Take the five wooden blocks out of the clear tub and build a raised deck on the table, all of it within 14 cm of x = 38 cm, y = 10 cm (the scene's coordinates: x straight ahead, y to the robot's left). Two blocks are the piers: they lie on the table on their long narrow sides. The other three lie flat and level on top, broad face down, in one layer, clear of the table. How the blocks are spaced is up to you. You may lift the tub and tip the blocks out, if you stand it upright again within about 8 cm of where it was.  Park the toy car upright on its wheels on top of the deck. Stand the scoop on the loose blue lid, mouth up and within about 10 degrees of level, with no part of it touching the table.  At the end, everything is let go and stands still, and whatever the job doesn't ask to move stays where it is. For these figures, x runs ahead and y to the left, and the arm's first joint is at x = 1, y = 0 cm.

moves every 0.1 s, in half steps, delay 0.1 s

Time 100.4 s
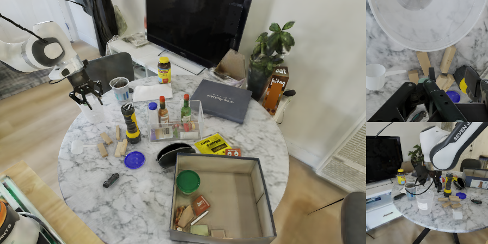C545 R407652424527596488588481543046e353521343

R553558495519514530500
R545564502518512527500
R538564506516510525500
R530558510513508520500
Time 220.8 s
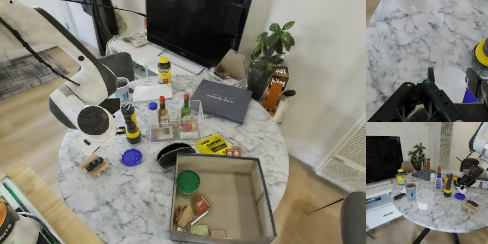C545 R427655389475576560596513524048e396503325

R562536483549502501490
R561544481548502500490
R561548481548502500490
R558556484546500500490
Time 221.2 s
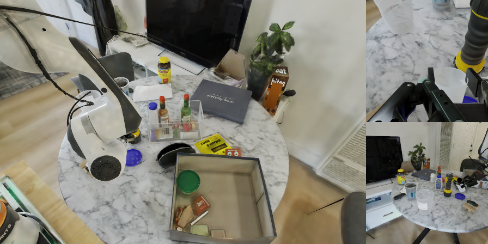C545 R436656388476554581597506524048e402512338

R556562486545500502490
R540570488534498503490
R527574491526498505490
R512562495515496506490
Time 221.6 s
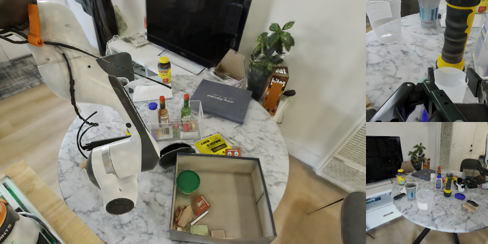C545 R445661385479534592597499523047e416528352

R501552502507496506490
R497542505503496505490
R495528505
R493524502
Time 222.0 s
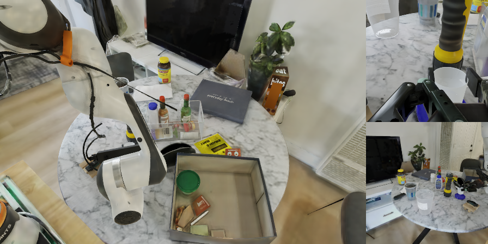C545 R446668385477530593597498524047e422539357

R494524498
R495524497
R495526495
R495526495
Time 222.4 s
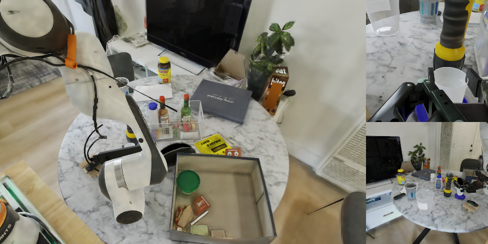C545 R446670386477530592597498525047e422541358

R495526495
R495526495
R495520497
R495516497
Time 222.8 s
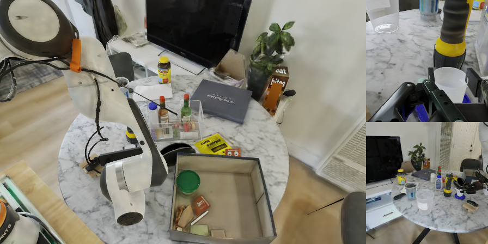C545 R446672386477530592597498525047e423544358

R495512497
R495508497
R495508497
R495508497
R495508495
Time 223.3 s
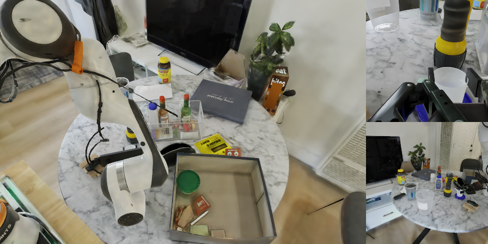C545 R446673386477530592597498525047e424545359

R497506495
R499504498
hold
hold
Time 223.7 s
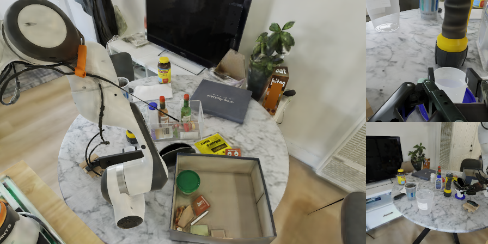C545 R446674385477529593597500525047e425546359

hold
hold
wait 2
R498498499499500502540
R498498499499500502540
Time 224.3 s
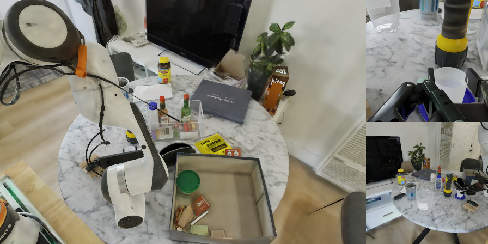C545 R446674385476529593597500525047e425546359

R498498499499500502540
R498498499499500502532
R498498499500500500523
R498498499500500500513
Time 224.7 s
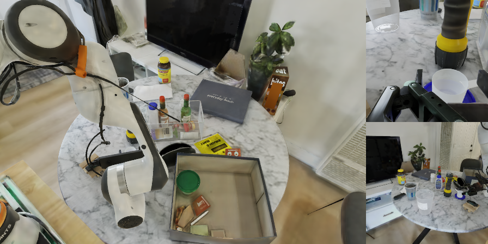C545 R446674385476529593597500525080e425546359

hold
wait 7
R503472482
R507446465498500499500
R511408459483500495500
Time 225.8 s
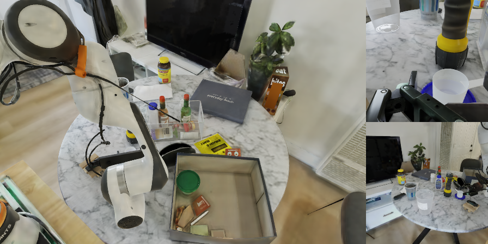C545 R446673384476529593597500525088e424544358

R512380462469500492500
R506364477456502488500
R493354494450502487500
R482364504456504488500
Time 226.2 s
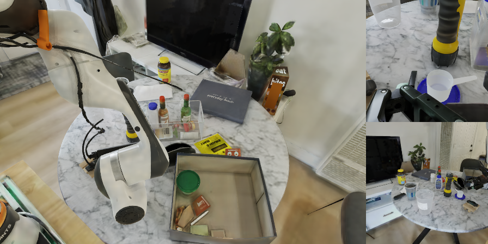C545 R450661377477546586596500526088e415528351

R477372510465504493500
R475400518486506498500
R478422527503506503500e524426291
R486442527514506504500
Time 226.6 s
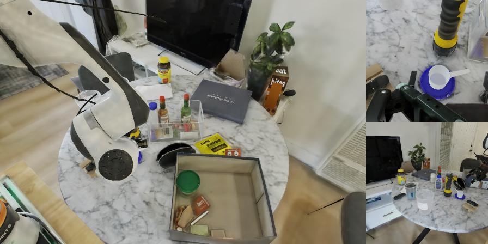C545 R449649375480567572596500527088e400504326

R495470509510504503500
R504488501
R508496500e507498481
R510500501497498495500e503498488
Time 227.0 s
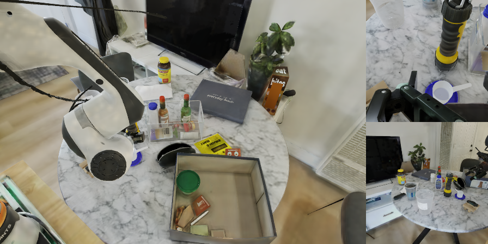C545 R446643378480561576597502524088e403500312

R510498503
R512494501
R512494501
R510496501
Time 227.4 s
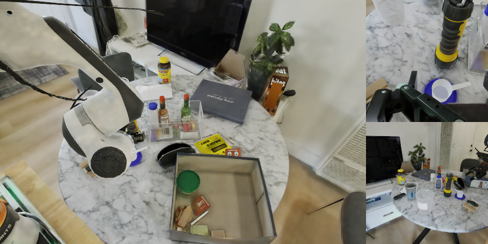C545 R447644378480563575597501525088e403500310

R504498501
hold
hold
hold
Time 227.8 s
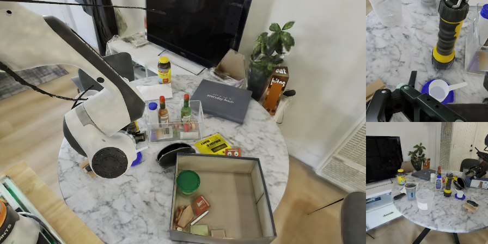C545 R448643378481562576597500525088e404500310

hold
hold
hold
hold
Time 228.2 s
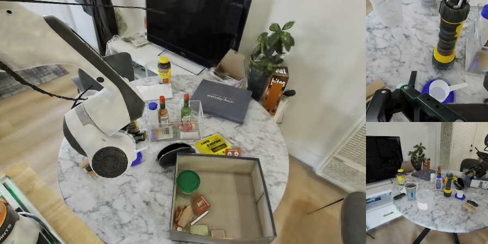C545 R448643378481562576597500525088e404500310

hold
hold
hold
hold
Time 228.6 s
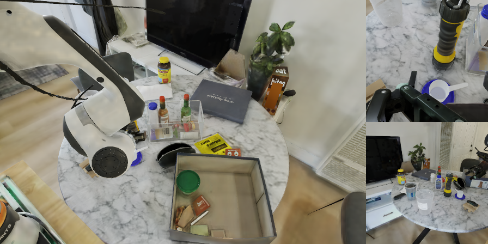C545 R448643378481562576597500525088e404500310

hold
hold
hold
hold
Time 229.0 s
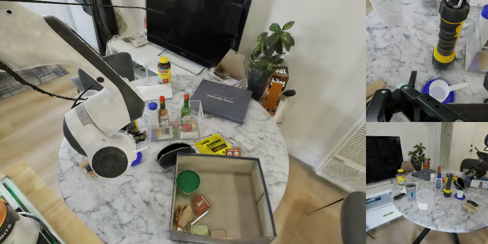C545 R448643378481562576597500525088e404500310

done
